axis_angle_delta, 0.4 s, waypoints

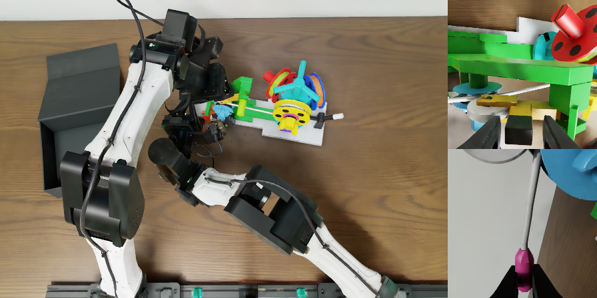R 441 137 113, 99 -14 -6, -9 -20 -98, 10. L 427 51 181, 15 -57 -81, -15 -82 55, 29. Camera 42 40 915, 33 2 -94, 0 -100 -2

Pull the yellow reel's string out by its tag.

right position: 0.1 2.4 -0.1; rotation: 0.63 -0.29 0.72 1.4; gripper: 0.0
left position: 0.0 0.0 0.0; gripper: 2.9
